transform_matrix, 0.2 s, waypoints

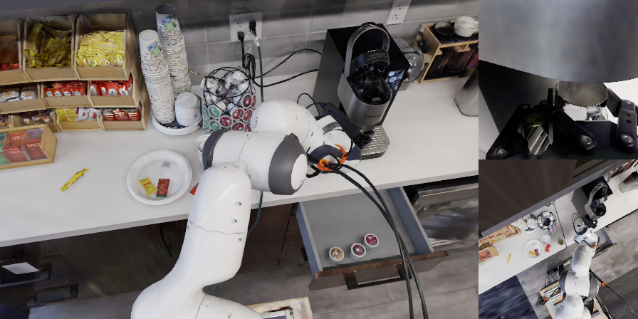R 610 -584 128, 46 -86 -24, -88 -47 1, 69. Camera -147 -64 1078, 58 -6 -81, -12 -99 -1
matrix: 0.125 -0.881 0.456 0.610 -0.207 -0.473 -0.857 -0.584 0.970 0.012 -0.241 0.128; gripper: 0.069

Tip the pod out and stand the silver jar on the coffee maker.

matrix: 0.124 -0.890 0.440 0.608 -0.251 -0.457 -0.854 -0.587 0.960 -0.004 -0.280 0.115; gripper: 0.029
